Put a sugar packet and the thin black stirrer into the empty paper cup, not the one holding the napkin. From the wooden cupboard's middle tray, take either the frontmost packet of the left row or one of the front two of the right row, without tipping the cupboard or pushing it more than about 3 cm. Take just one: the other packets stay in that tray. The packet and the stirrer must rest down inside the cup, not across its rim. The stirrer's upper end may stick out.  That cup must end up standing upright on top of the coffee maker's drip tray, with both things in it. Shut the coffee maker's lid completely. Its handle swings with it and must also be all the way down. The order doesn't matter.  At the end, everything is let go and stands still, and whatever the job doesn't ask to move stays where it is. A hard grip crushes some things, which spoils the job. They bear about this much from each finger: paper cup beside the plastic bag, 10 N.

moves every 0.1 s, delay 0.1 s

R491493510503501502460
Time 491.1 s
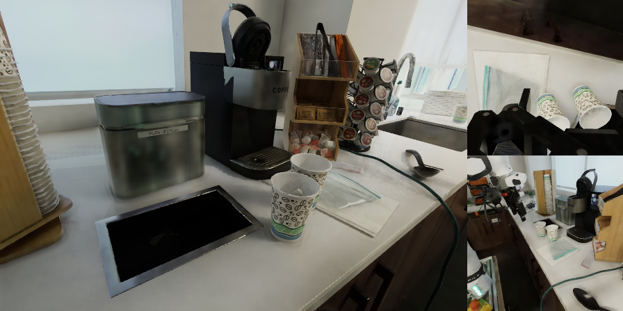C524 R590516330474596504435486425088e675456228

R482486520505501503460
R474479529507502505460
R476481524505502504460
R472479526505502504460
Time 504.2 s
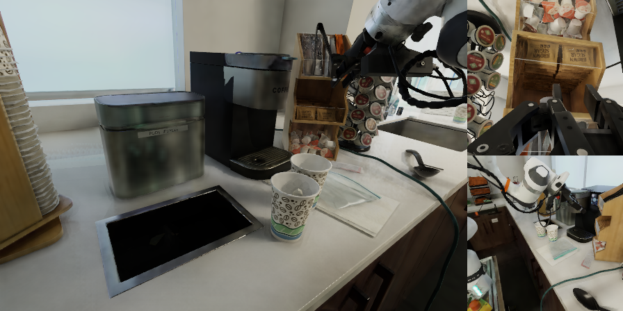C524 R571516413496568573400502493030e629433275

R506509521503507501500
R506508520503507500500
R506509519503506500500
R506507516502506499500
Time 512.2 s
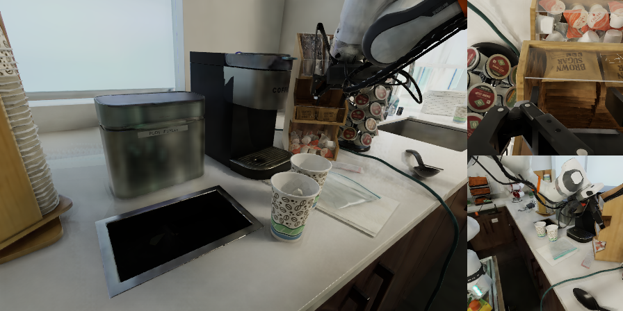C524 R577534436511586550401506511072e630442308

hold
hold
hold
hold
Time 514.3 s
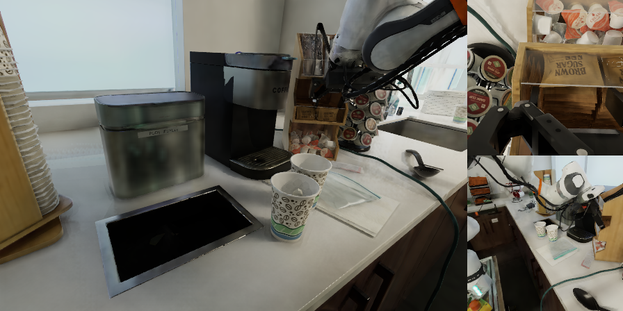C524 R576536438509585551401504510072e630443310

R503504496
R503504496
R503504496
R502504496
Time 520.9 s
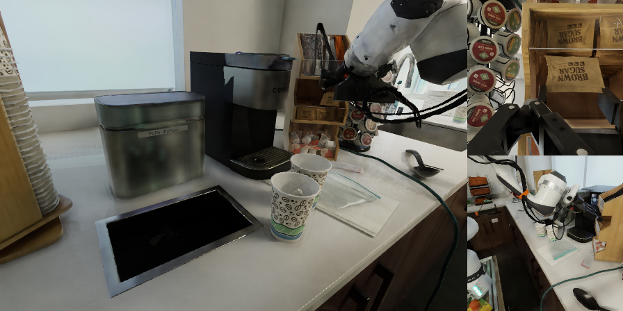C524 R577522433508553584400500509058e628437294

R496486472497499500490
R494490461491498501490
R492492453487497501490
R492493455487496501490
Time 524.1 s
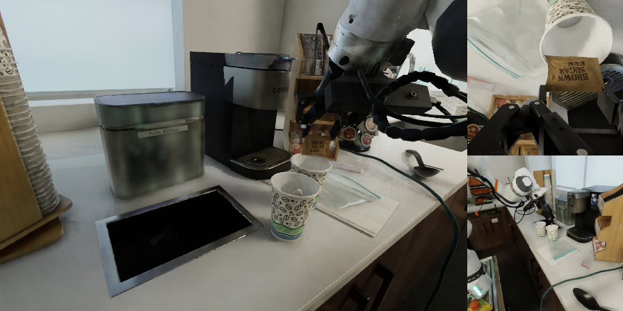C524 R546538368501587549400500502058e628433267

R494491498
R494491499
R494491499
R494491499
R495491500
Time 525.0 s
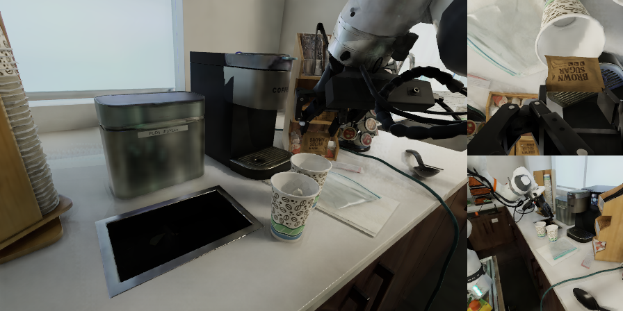C524 R544536367500586550400500500058e628433266

hold
hold
hold
hold
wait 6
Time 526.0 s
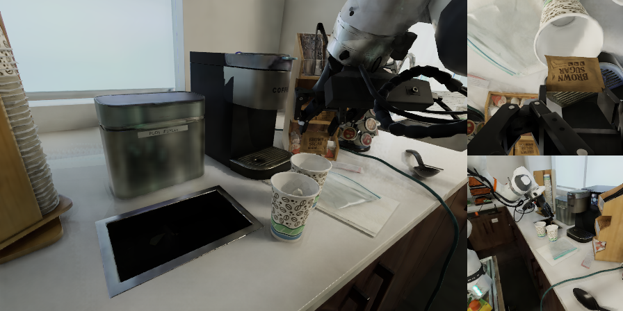C524 R544536367500587550400500500058e628433266

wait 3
R501510500
R500519499
R501519499
R501521501
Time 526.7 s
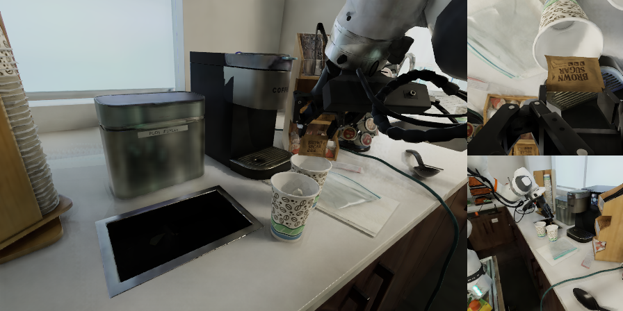C524 R544538366500587549400501499058e627433267

R501520502
R500519502
R500515501
R499514500
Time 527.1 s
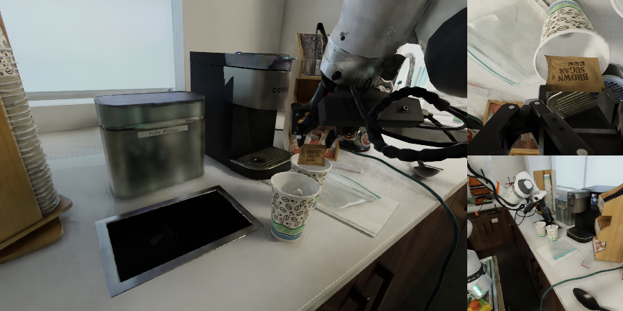C524 R544543367502587549400502500058e626433271

R500512500502500503490
R500512500502500503490
R500513500502500503490
R500513500501500503490
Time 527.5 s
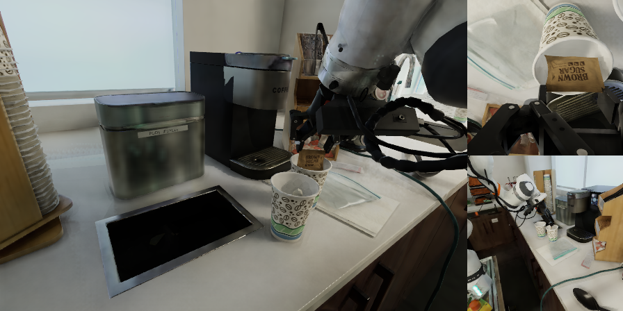C524 R544546367502587549400502500058e625433273

R500512500501500503490
R500509500501500503490
R499506500502500503490
R499504499502500503514
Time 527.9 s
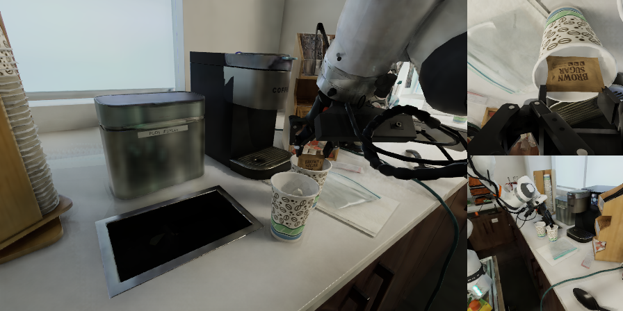C524 R544548367502588548400503500058e624434275

R499503499502500503508
R499502499502500503508
R500502500502500503500
R501503499
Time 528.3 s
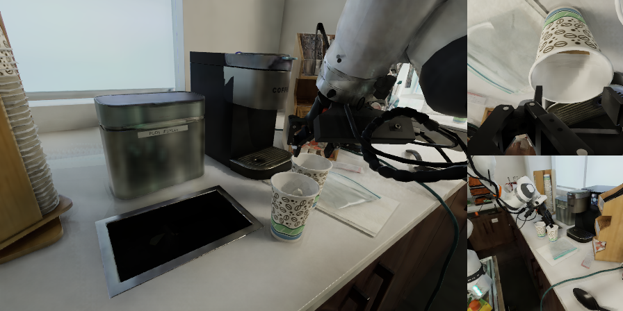C524 R544549367502587549400502500065e624434275

R501502499
hold
hold
hold
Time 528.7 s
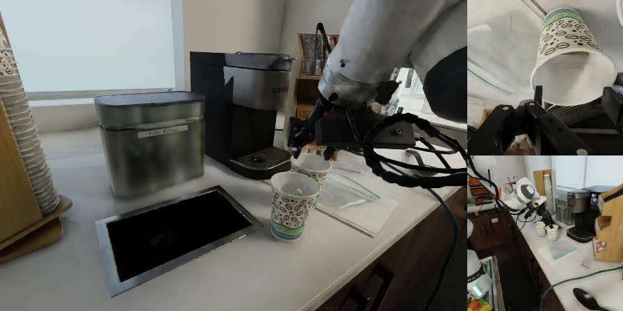C524 R544550367500587549400500500065e624434275

R501498500
R501498500
R501498500
R501498500
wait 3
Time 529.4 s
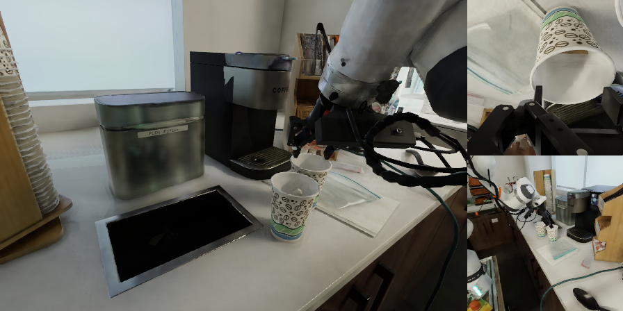C524 R544549367500587550400500500065e624434274

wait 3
R502477501499499499500
R504454502499498499500
R518451507496492497460
R530457511494486495460
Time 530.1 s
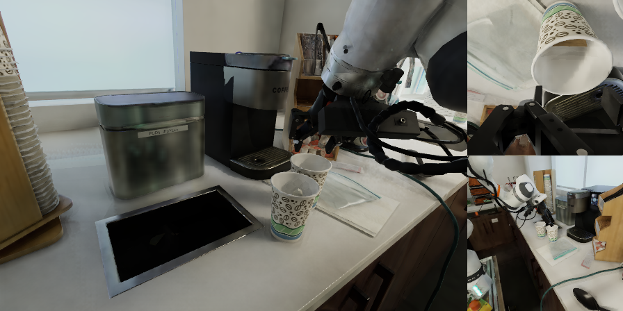C524 R544544368499587549400499499064e626433271

R532474509493486495460
R537491509491484495465
R539502508489481494474
R531505505489483495483
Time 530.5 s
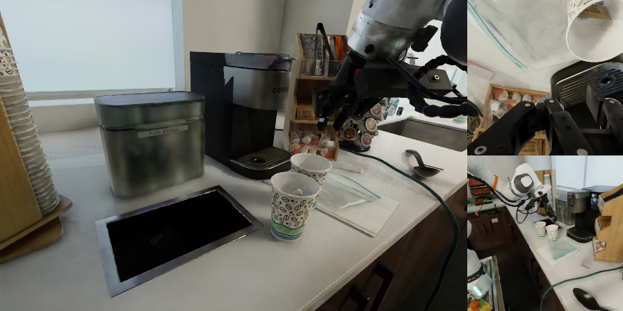C524 R554534373496589545401503486030e632433265

R532505507489482495492
R534505507488481495500
R528504505489483495500
R531504507489482495500
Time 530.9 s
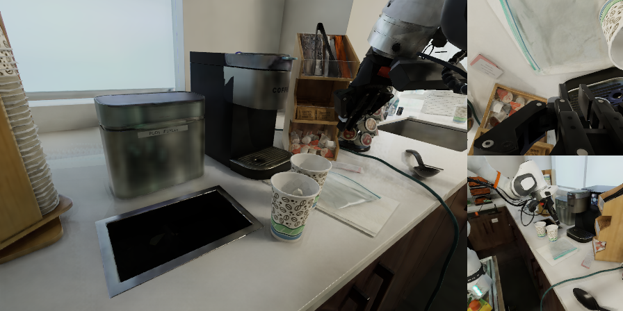C524 R566535378493593536405505469018e636433266

R532503508488481495500
R526502507489483496500
R527501510489482496500
R529502512488480495500
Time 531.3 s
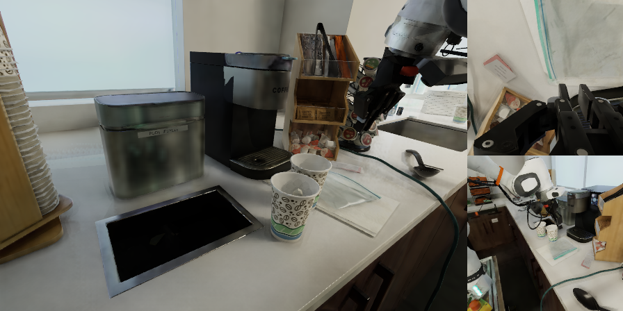C524 R577536381493596528411507454018e639433268

R524503511489483495500
R526504514489482495500
R527505516488481494500
R523505515489483495500
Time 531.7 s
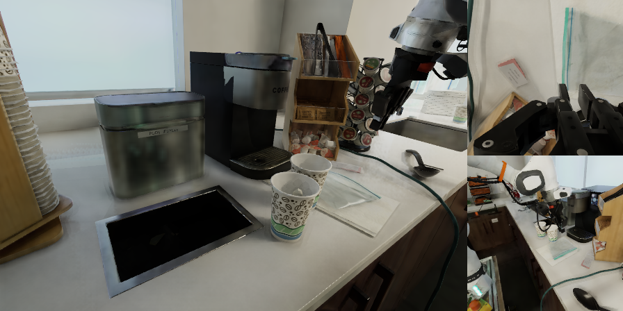C524 R587536384494598521419508442018e640433269

R526505518489482494500
R529505519489481493500
R526505518490483494500
R530504520490482493500
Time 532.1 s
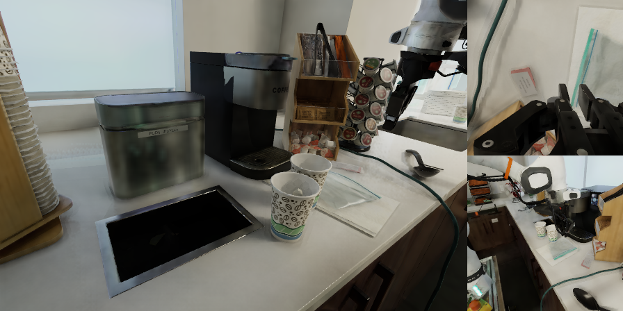C524 R598536389499599512432508427018e639433274

R534505521490481491500
R532504520491483491500
R536504522492483490500
R538504523492482489500
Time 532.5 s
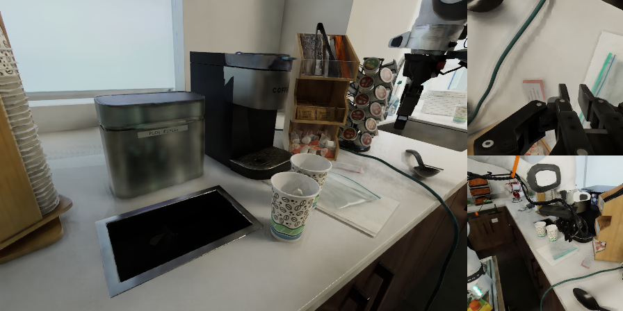C524 R608537393504600506445507417018e638433280

R535504520492483490500
R537504521492483489500
R540503523492482488500
R536503521493484489500
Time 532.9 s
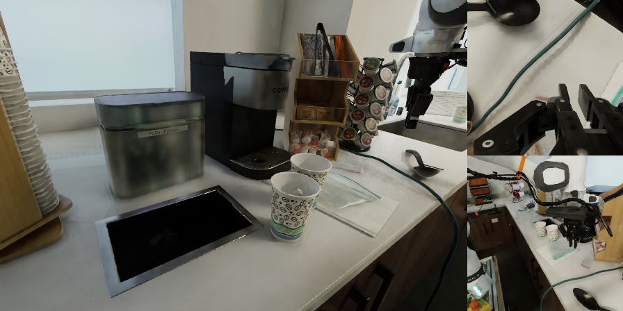C524 R619538398512599503460508409018e636434285

R538503522493483489500
R540503522493482488500
R536503520494484489500
R538503521493483488500
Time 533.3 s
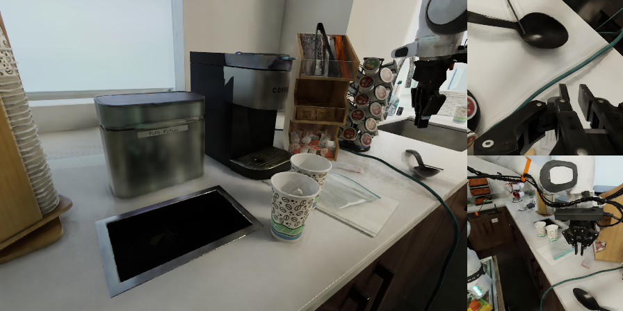C524 R631538403522597503476508403018e635435289

R540503522493482488500
R535503520494484489500
R537506522494484488500
R539509524494483487500
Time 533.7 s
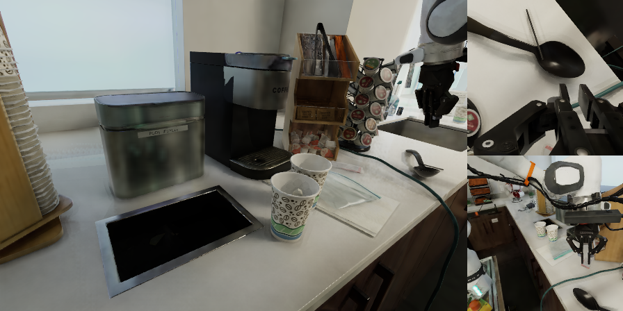C524 R640538407531595504490507401018e634436292

R533510522495485489500
R530520523496485489500
R528528523497484488500
R525531521498485488500
